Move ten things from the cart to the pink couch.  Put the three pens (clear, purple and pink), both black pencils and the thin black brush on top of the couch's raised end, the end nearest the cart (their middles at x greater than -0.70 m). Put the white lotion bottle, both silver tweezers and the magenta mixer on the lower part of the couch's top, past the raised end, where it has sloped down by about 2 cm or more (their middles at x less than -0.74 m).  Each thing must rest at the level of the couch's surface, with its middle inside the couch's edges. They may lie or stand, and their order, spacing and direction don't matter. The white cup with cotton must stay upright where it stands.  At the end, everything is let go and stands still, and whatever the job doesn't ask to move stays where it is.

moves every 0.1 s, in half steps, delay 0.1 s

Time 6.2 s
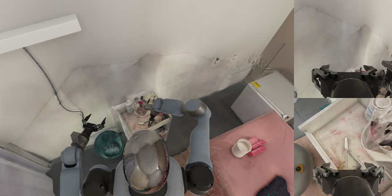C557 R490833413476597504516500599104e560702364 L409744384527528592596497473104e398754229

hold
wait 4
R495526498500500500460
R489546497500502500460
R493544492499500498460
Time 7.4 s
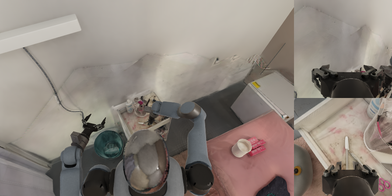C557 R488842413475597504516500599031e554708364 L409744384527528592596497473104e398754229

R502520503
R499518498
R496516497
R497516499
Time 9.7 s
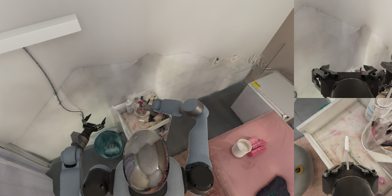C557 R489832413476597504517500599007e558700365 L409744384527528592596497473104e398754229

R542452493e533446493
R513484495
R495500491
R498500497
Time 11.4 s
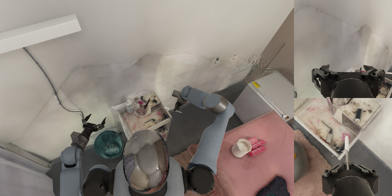C557 R554810431481598511538497593007e582680355 L409744384527528592596497473104e398754229

R776410506509532495494e577468436
R814386438504532503494e594464410
R787410456507534496494e580474423
R749424413505528497494e568486421
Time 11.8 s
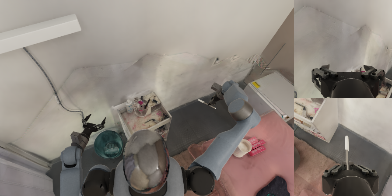C557 R617790428487597519559493580007e602672339 L409744384527528592596497473104e398754229

R748414349501526506494e575488401
R726438375502530499494e563496416
R672462360498522501494e549506424
R649456332497516506494e548508414
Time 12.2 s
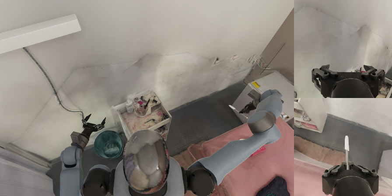C557 R658778403487597521571494570007e615671322 L409744384527528592596497473104e398754229

R683474283496528505494e556520395
R613492329496520505494e535518423
R557490409498510501494e518508458
R523494467e507504484
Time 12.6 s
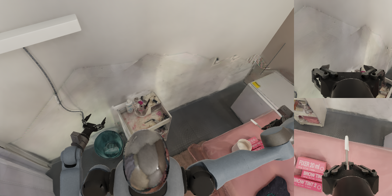C557 R684774368486597519580500560007e623674308 L409744384527528592596497473104e398754229

R507496496
hold
hold
hold
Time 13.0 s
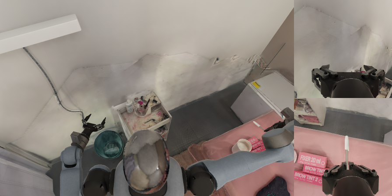C557 R686774366486597519580500559007e623674306 L409744384527528592596497473104e398754229

R503516496
R502528495
R502528492
R503522496
R503520498
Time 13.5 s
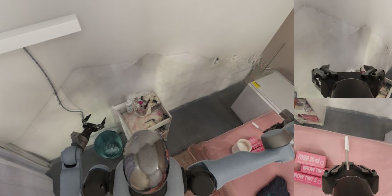C557 R686778365486597519580500560007e623676306 L409744384527528592596497473104e398754229

R503518498
R503516498
R503516498
R503514498
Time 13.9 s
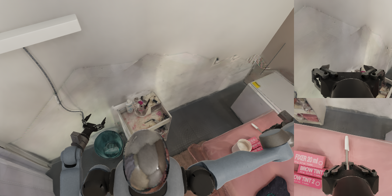C557 R686781365486597519580500559007e623678307 L409744384527528592596497473104e398754229

R503514498
R503508498
R503502498
hold
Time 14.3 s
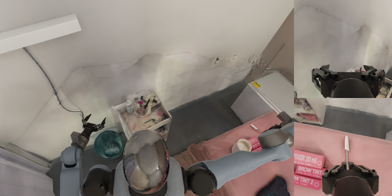C557 R686784365486597519580500559007e623680308 L409744384527528592596497473104e398754229

hold
R502500499500500500516
R502500499500500500516
R500500500500500500513
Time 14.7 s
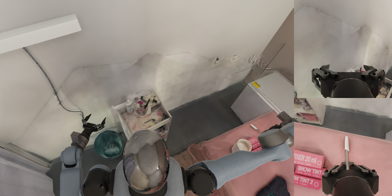C557 R686783365486597519580500559014e623680308 L409744384527528592596497473104e398754229

hold
hold
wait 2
R501480497
R502460495500498500500
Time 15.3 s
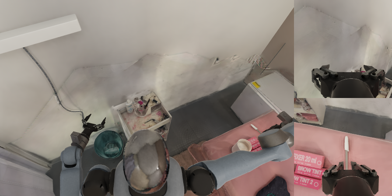C557 R687783365486597519580500560022e623679308 L409744384527528592596497473104e398754229

R497440504503492501500
R491432508503488501500
R493456508502492499500
R494484510
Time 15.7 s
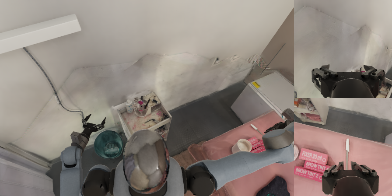C557 R686772364485597519577499564022e623674305 L409744384527528592596497473104e398754229

R497502502
hold
hold
R499496503
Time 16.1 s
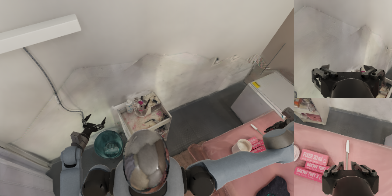C557 R686771365485597519577499564022e623673305 L409744384527528592596497473104e398754229

hold
hold
hold
hold
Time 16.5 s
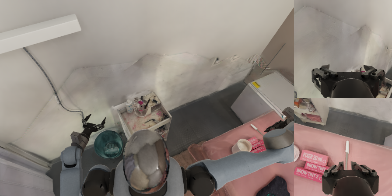C557 R686771365485597520577499564022e623673306 L409744384527528592596497473104e398754229

R495500512499496498500e498498508
R479496548496488493500e488492527
R451494601495478487500e474482556
R411500651495466482500e457478584
R364522682492454482500e442484606
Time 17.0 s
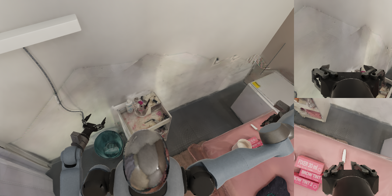C557 R680770379491598515569495572022e619671314 L409744384527528592596497473104e398754229

R307550700492444482500e424498623
R246584702491434484500e408514630
R326562611493458492500e441516579
R294584595495456496500e432528575
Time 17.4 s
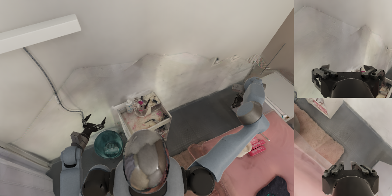C557 R641780418499600508535492593022e604671337 L409744384527528592596497473104e398754229

R220620602496440493500e406550594
R239596578495450503500e419540576
R233600535497452506500e421548560
R191622517502444503500e404570561
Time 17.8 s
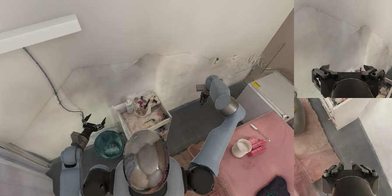C557 R594798435500600507501493600022e587678352 L409744384527528592596497473104e398754229

R215596499497452511500e415552552
R238582462496458514500e424554536
R233578457503458514500e418566530
R257560446498464517500e427550525
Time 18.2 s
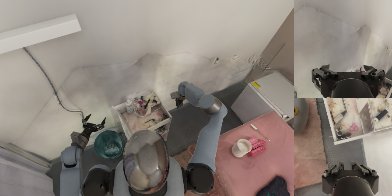C557 R539817435493599508468491594022e573689361 L409744384527528592596497473104e398754229

R311542437497472515500e446540514
R347530455502478512500e454540508
R340526440499478514500e452534509
R435510470498492505500e483514503
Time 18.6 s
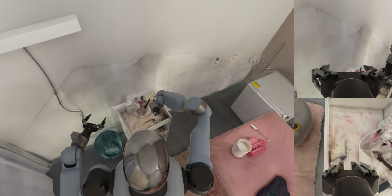C557 R496826423480598504450487585022e559698364 L409744384527528592596497473104e398754229

R501500502
R505498504
R505498504
R505498504
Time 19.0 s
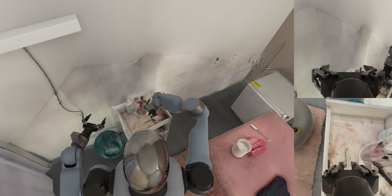C557 R492827421479598503448486584022e557700365 L409744384527528592596497473104e398754229

R505498504
R505500504
hold
hold
hold
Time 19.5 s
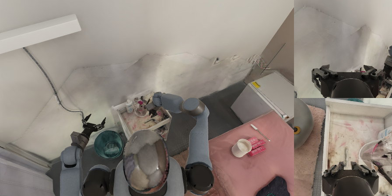C557 R492827421479598503448486585022e557701365 L409744384527528592596497473104e398754229

hold
R496522500503500501500
R492544502
R487562498502498503500
R487560501
R494548501
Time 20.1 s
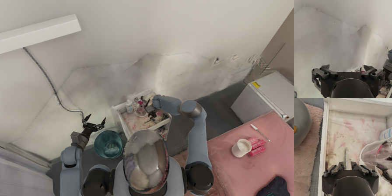C557 R491835421478597505448484584022e555706364 L409744384527528592596497473104e398754229

R490538503503498501500
R491532505
R496528500
R494522501
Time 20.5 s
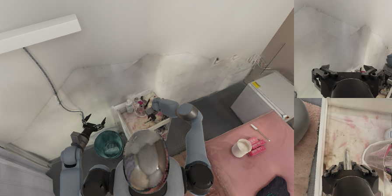C557 R490843422477597506448483584022e551712363 L409744384527528592596497473104e398754229

R495516503
R494516501
R494516501
R494516501
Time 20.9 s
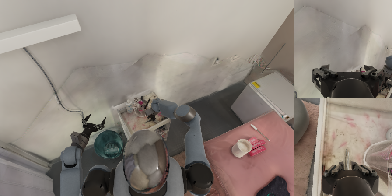C557 R489847422477597506448483584022e549716363 L409744384527528592596497473104e398754229

R496514500
R497508502
R496504500
hold
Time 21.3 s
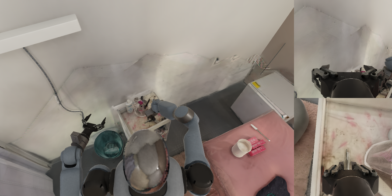C557 R488849422477597506448483584022e547718362 L409744384527528592596497473104e398754229

hold
hold
R497500499500498500478
R499500498500500500478
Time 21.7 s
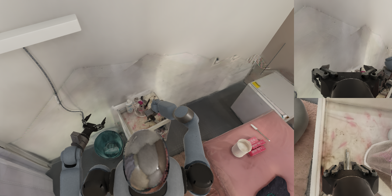C557 R488849422477597506448483583018e547718362 L409744384527528592596497473104e398754229

R500500500500500500488
R500500500500500500491
R500500500500500500492
R502500499500500500492
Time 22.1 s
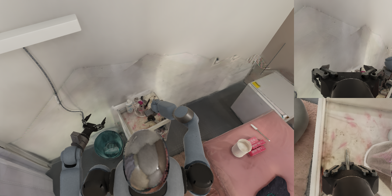C557 R488849422477597506448483583009e548717363 L409744384527528592596497473104e398754229

R502472499
R502444499
R504412503
R504400495
R512396489
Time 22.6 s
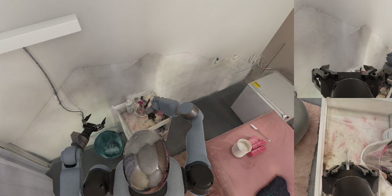C557 R490837422478597506448483584008e553708364 L409744384527528592596497473104e398754229

R519394485
R511436487
R497476495
R493500492
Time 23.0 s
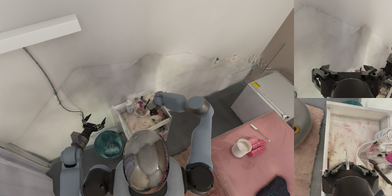C557 R493821421477597506448482583008e562695364 L409744384527528592596497473104e398754229

R496500497
R496500497
R496500497
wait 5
R504500500e502498499
R515498498499502498493e504492500
R532498500498506497493e506480499
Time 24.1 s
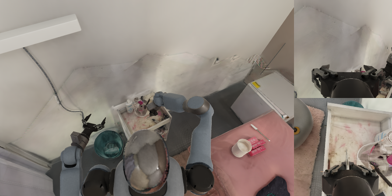C557 R493821420477597505448483583008e562695364 L409744384527528592596497473104e398754229

R554494506499510494493e511468499
R575490506501512493493e514458497
R592486504500514491493e518448495
R609484503498518488493e516442491
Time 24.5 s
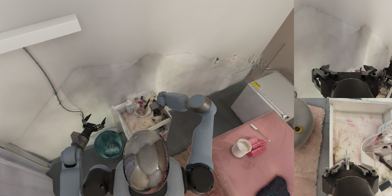C557 R503820419481598505453486587008e564688364 L409744384527528592596497473104e398754229

R626480503498524488493e516436488
R644472504499530487493e519430485
R663466500498534485493e522424478
R676458495501540486493e522422474
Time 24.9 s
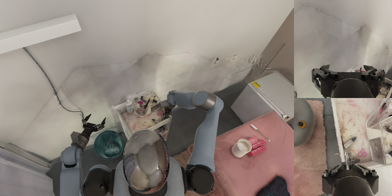C557 R529816419490599505470492595008e567675361 L409744384527528592596497473104e398754229

R689448490503546485493e525418467
R701440479503550485493e527418462
R706430471507554487493e526418456
R715424457509560488493e525418451
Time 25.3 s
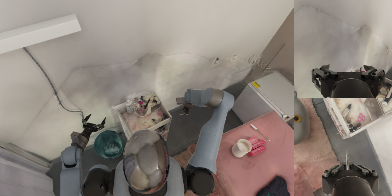C557 R567806416502600508504492600008e572660355 L409744384527528592596497473104e398754229

R713418442509566488493e527422446
R709414426510568490493e527426441
R705412412516572491493e526430435
R696414395518574492493e526434432
